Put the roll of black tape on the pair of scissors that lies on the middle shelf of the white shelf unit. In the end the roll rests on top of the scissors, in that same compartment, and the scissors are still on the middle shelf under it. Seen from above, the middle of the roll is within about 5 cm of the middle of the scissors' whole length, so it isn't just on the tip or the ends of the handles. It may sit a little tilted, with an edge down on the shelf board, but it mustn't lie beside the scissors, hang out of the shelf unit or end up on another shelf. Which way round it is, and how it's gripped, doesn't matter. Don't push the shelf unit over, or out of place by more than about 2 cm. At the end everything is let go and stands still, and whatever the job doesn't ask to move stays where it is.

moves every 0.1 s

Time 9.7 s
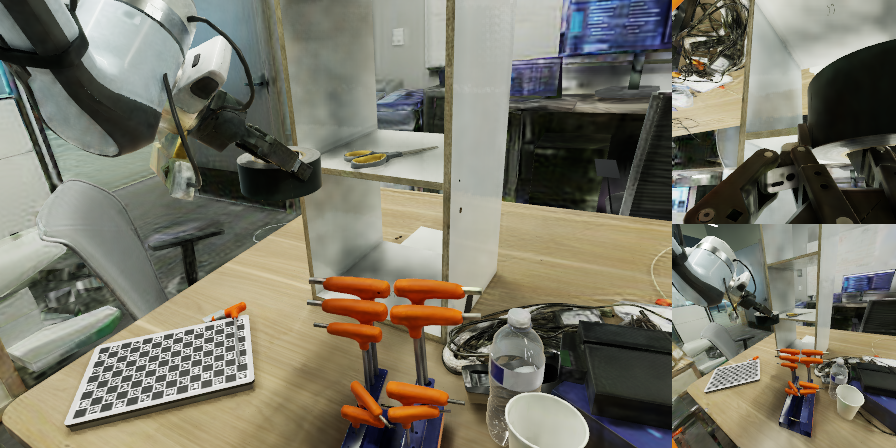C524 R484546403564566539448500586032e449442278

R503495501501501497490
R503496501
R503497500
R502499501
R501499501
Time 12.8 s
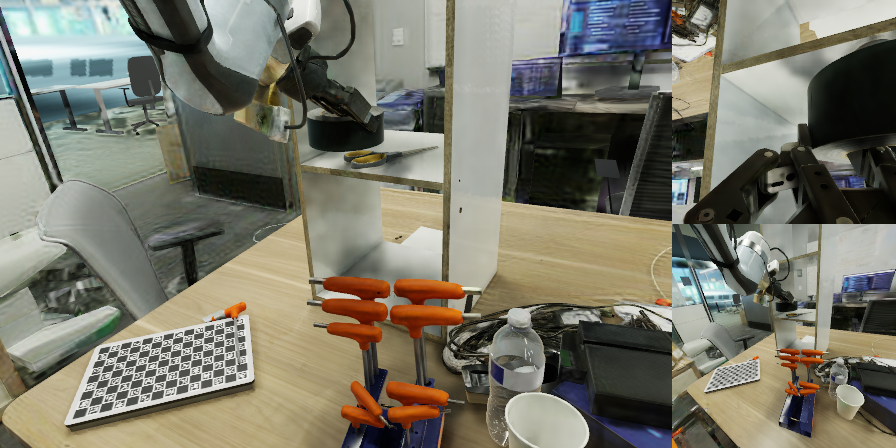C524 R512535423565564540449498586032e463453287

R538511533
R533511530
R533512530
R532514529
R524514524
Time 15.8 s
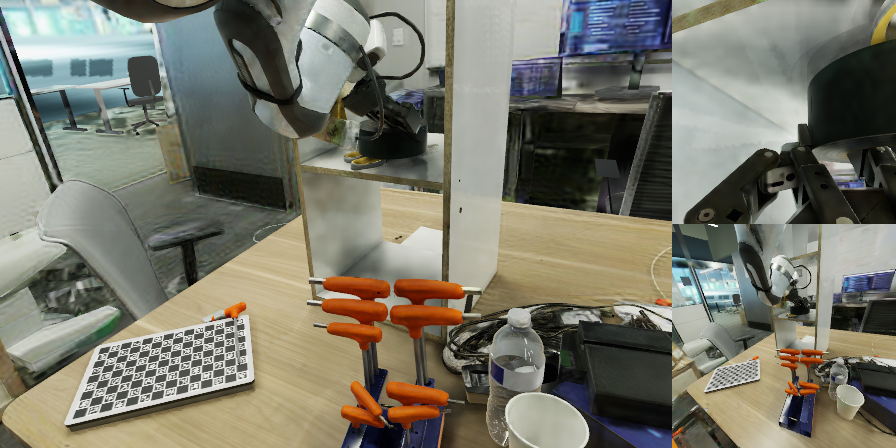C524 R532546440565564540448499586032e474472302

hold
R500500499499500501528
R500500499499500501528
R500500499499500501528
R499502498499500501520
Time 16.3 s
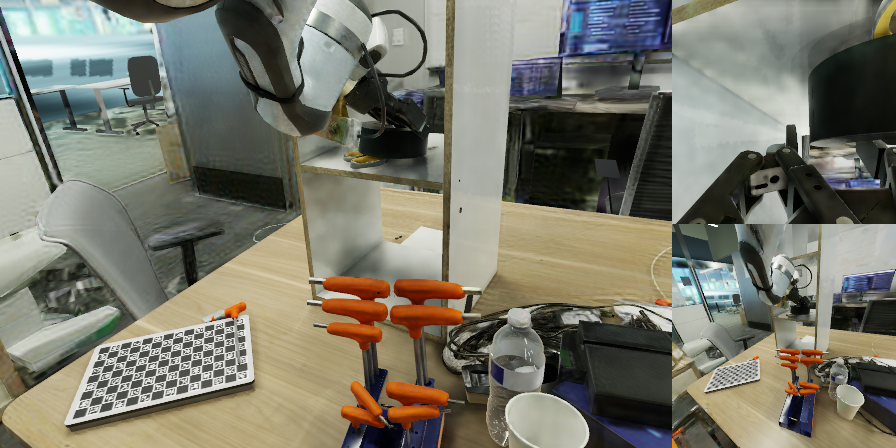C524 R533545440566564540449499586054e474472302

R488494492499499501511
R478484487
R464473477
R454466466
R451468458497501500500
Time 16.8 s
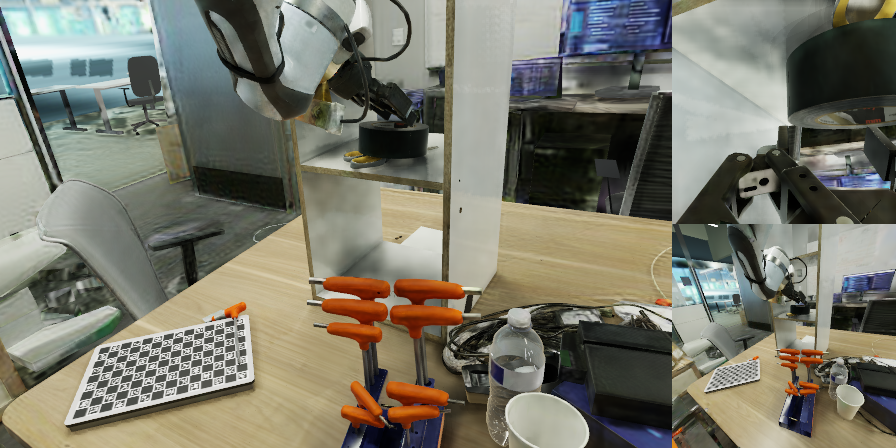C524 R525537440563564543446496584061e471466299

R453474454496502499500
R459483455496503499500e457449474
R471492461496503499500e463460481
R476495465497503499500
R479496468497503499500
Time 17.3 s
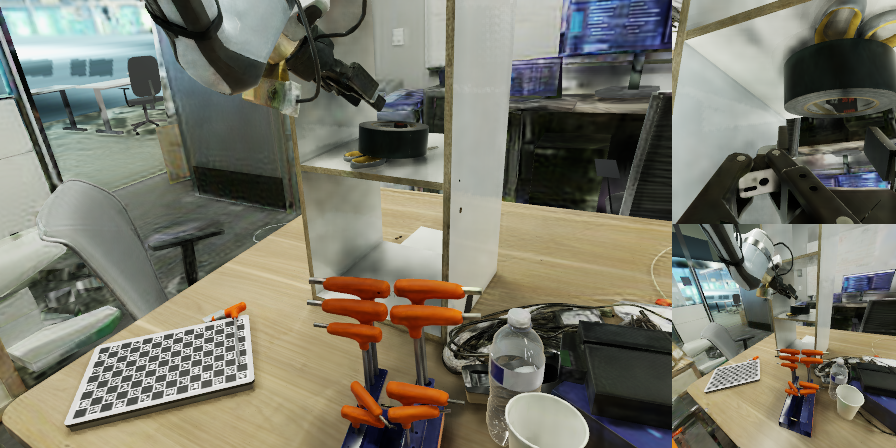C524 R512529432564564543446497584061e462454292

R480497471498503499500
R482497473498503499500
R484498476498502499500
R486498477
R488499479
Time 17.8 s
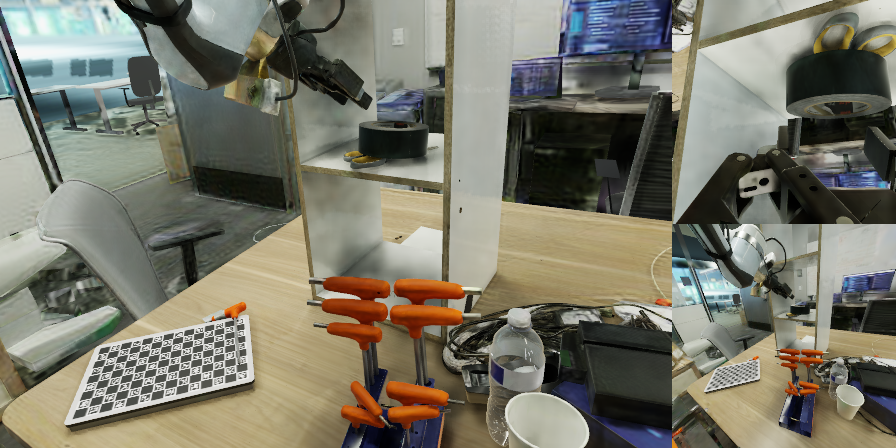C524 R507528428564564542446498584061e457449289

R489499479498502500500
R489499480498503500500
R489499481498503500500
R492500483
R494501485
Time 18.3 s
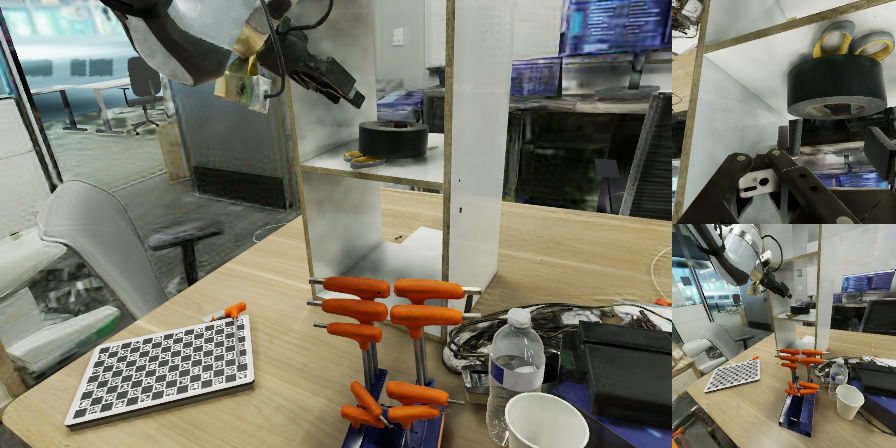C524 R505527426564564542447498585061e454447288

R496501486
R497502487
R497502487
R497502487
R497501489
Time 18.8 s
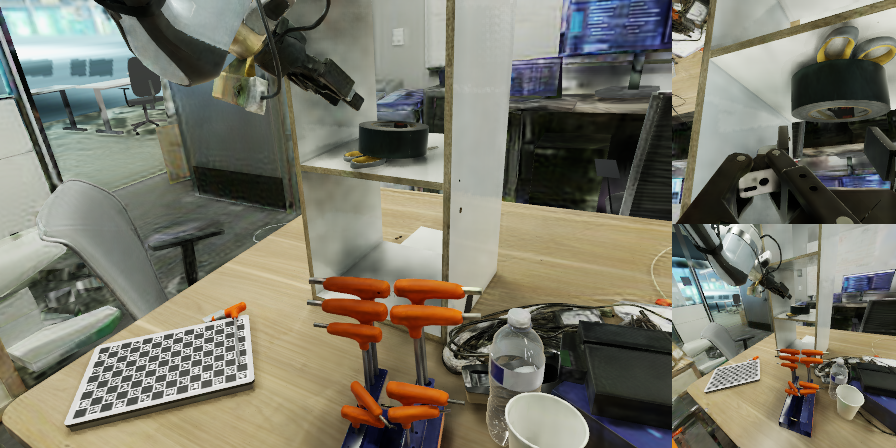C524 R504527424564565540448499585061e452446288

R498499492
R499499496
hold
hold
hold
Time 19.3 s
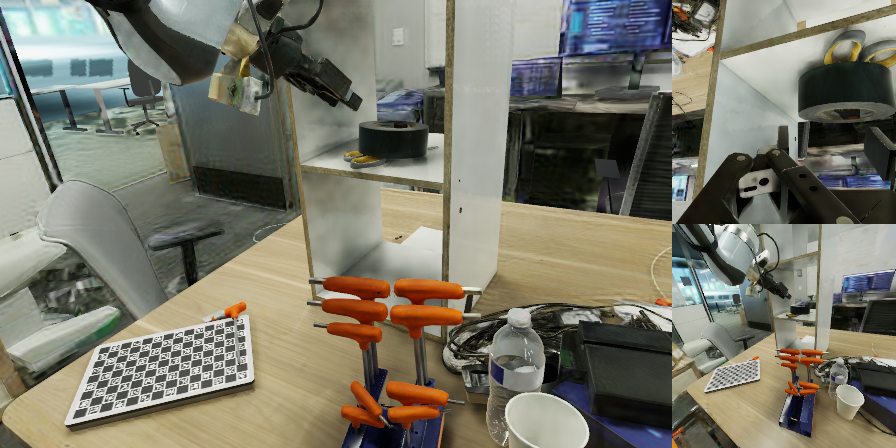C524 R503527422566565539449500586061e450445287

hold
hold
hold
hold
hold
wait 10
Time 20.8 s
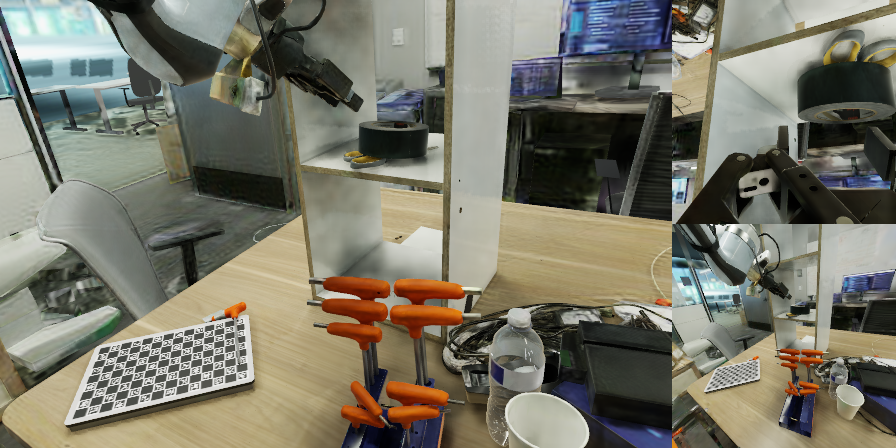C524 R504527422565565539449499586061e451445287

hold
hold
hold
hold
hold
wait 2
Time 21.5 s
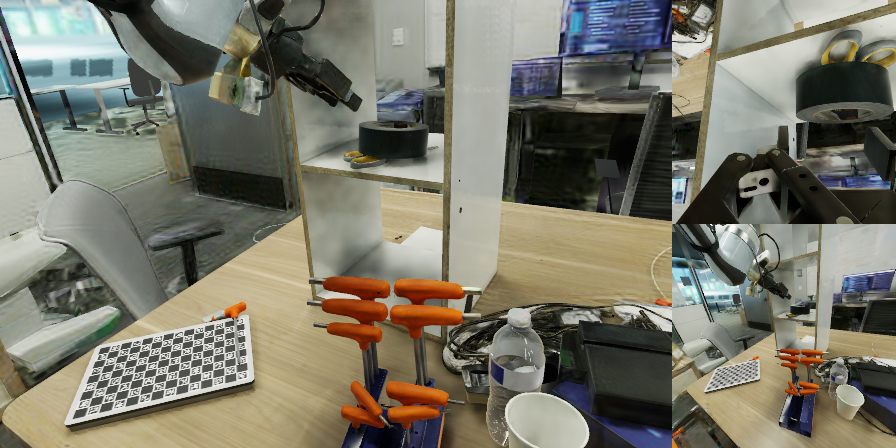C524 R503527423565565540449499586061e451445287

hold
hold
hold
hold
hold
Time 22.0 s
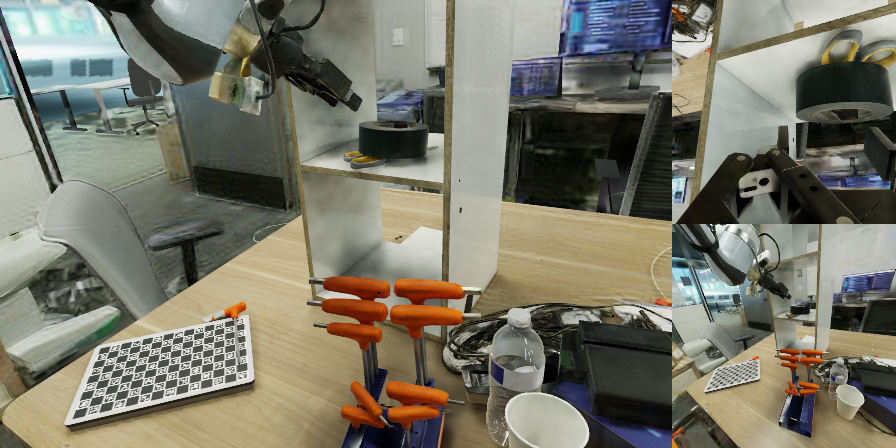C524 R503527423565565540448499586061e451445287

done
